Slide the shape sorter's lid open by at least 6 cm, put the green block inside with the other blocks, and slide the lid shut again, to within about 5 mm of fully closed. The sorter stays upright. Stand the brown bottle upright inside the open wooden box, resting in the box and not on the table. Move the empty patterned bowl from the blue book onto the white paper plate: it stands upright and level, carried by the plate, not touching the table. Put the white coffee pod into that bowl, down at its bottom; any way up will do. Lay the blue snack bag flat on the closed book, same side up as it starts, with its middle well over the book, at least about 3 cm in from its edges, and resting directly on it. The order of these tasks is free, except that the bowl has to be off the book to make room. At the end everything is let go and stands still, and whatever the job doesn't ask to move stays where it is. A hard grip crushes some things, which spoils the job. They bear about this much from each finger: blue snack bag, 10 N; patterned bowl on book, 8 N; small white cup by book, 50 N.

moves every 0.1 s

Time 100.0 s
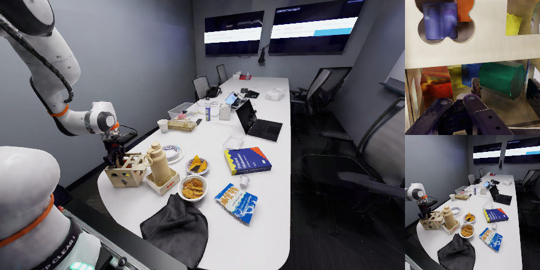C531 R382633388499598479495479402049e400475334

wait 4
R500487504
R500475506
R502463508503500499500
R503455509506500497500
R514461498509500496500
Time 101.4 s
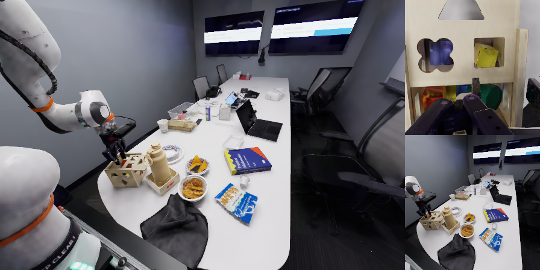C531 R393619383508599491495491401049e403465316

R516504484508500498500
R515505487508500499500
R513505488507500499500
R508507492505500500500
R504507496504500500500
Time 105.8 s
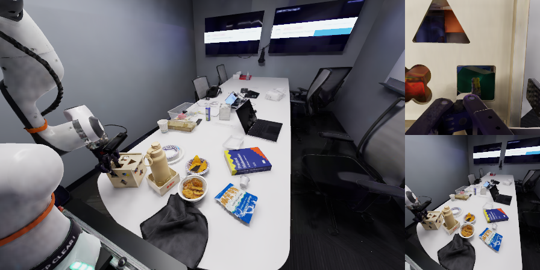C531 R383631379510599501496501400049e398469324

R486501498
R489501498
R491501498
R494501497
R495501497
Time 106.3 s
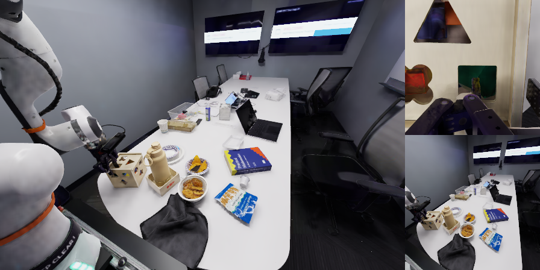C531 R381631380510599501496502400049e397469324

R496501497
R496501497
R496500498
R497500498
hold
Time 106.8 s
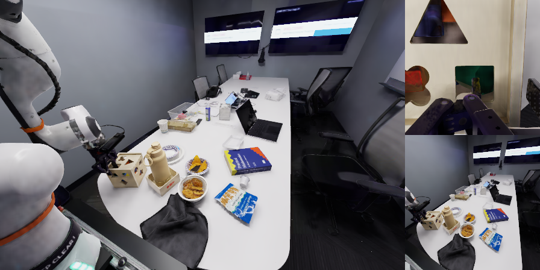C531 R380631379511599499495500400049e397469324

hold
hold
hold
R505489498500500500515
R510477496500500500515
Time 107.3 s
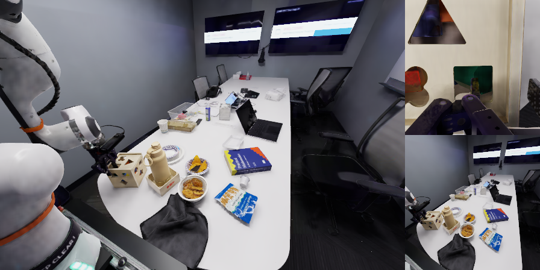C531 R380631379511599499494499400055e397469323

R510463496500500500513
R510450497501501500500
R510442496502504500500
R510438494503507500500
R513439492503510500500
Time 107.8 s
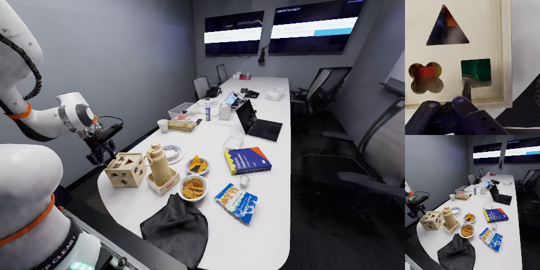C531 R381616380510599497487499401064e400463311

R516441491503511500500
R521444491503513501500
R525446491503514501500
R530450491503515501500
R534453491503516500500
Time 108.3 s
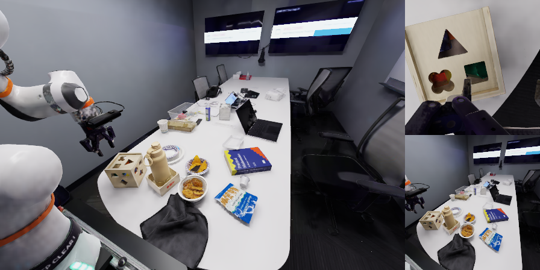C531 R386598379509600497471499404064e403459292

R539458492503518500500
R543462492503519500500
R546468492503519500500
R548472492503518500500
R550478492503517500500
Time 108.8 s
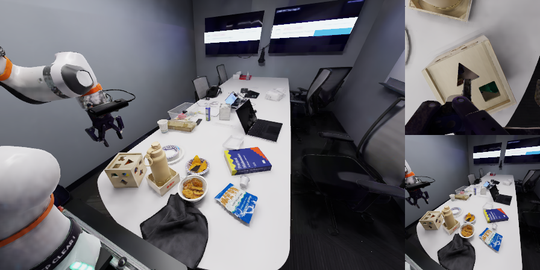C531 R399587379508600496454500411064e406459281

R551482492503517500500
R552487492503516500500
R553490492502516500500
R554494492502515499500
R555496493502514499500
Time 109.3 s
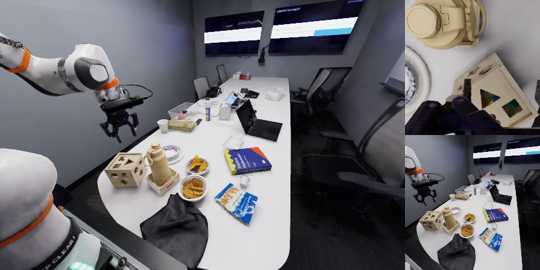C531 R417582378505600496436500423064e407459276

R555497494502513498500
R556497495502512498500
R556497497502512497500
R557497499502512497500
R557499500502512497500
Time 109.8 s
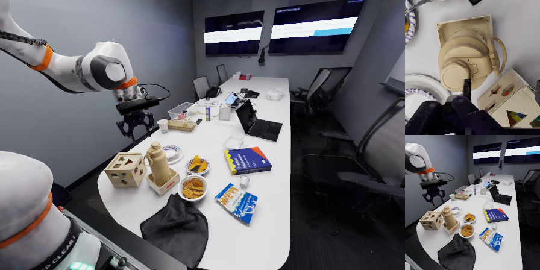C531 R435582376504600496424500435064e408459276

R558500501502512498500
R559502502501511498500
R559502503501511497500
R560503503501511497500
R560503503501510497500
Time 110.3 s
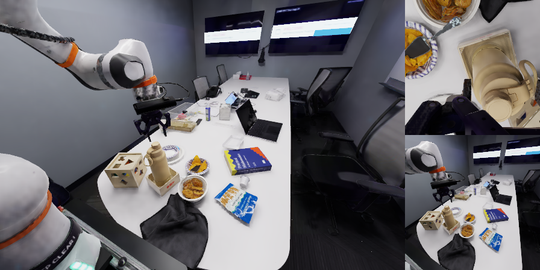C531 R452581375502600496414500448064e410459280

R561503502501510497500
R561503502501510497500
R561505502501511497500
R560506502501511498500
R560509502501511498500
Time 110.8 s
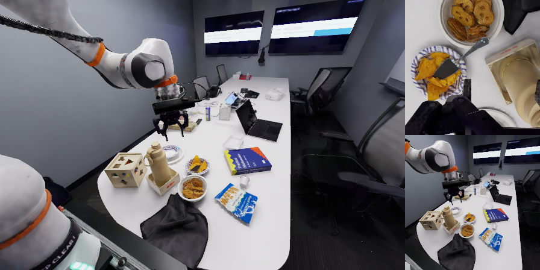C531 R471582374503600496408501462064e414459288

R559511503502512499500
R558514503502512499500
R558516503501512499500
R557519502501512498500
R557521502501512498500
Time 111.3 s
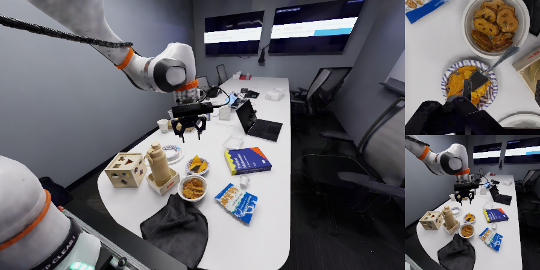C531 R488586374501600497403501478064e420461298

R556524502501512498500
R556525501501512498500
R556527500501512498500
R556528500501512498500
R555529500501512498500
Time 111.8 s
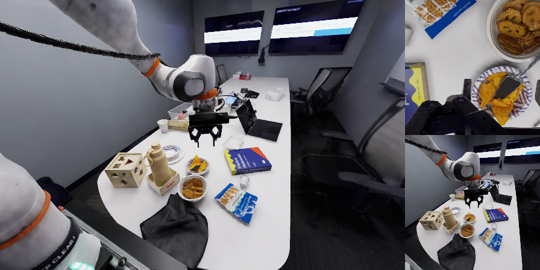C531 R504595374500600498400500494064e427466310

R555530499500512498500
R554532499500512498500
R554533499500512498500
R553534499500512497500
R552535499501512497500
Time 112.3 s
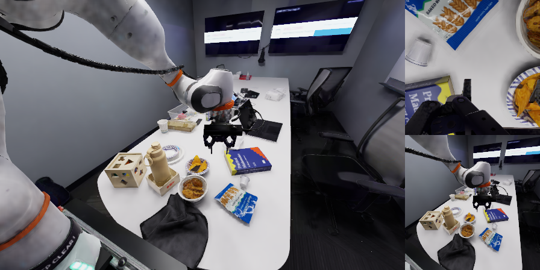C531 R518606374499600498401499511064e436474322

R551536499501513497500
R549537499501513498500
R549537499500513498500
R548538500500513497500
R548538500500514497500
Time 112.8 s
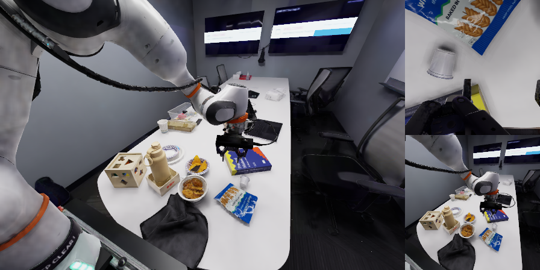C531 R531618373498600499403498525064e445485330

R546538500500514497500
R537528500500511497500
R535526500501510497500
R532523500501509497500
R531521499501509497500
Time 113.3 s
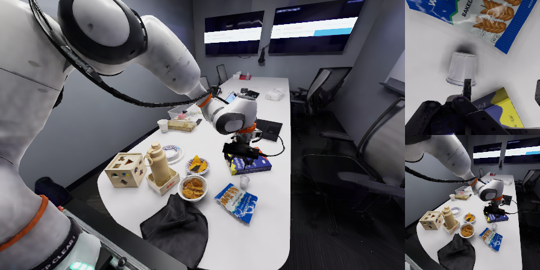C531 R540629374498600499407498537064e453495334

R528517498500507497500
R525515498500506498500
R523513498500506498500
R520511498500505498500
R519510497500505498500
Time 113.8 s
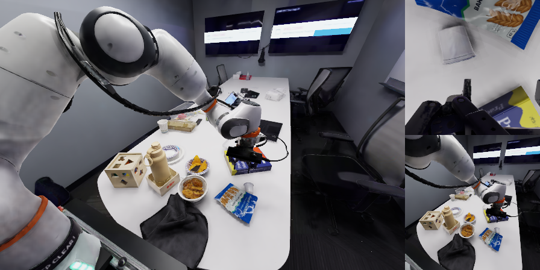C531 R545634374499600499409499541064e456501335

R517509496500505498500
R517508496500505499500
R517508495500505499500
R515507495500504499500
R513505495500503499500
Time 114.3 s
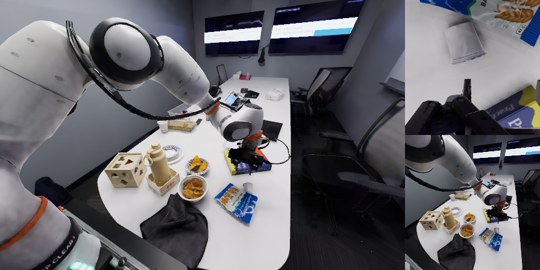C531 R548637374499600500410499544064e458505336

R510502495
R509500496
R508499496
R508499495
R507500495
